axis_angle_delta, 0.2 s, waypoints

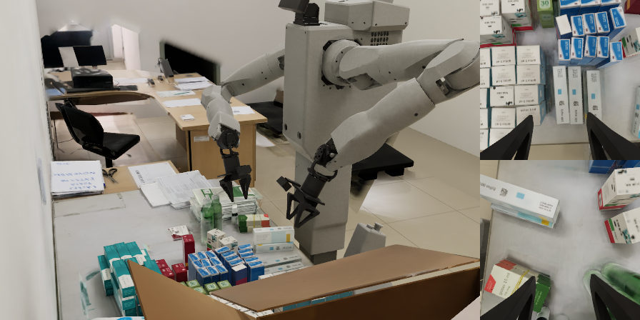R 388 107 166, -6 43 -90, 99 12 -1, 51. L 339 450 231, 49 -2 -87, -3 -100 0, 52. Camera 960 1702 925, -32 -88 -34, -94 34 0

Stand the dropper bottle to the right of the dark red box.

right position: 0.3 -2.9 0.7; rotation: -0.23 -0.64 -0.73 2.9; gripper: 4.6
left position: 0.0 0.0 0.0; gripper: 5.2
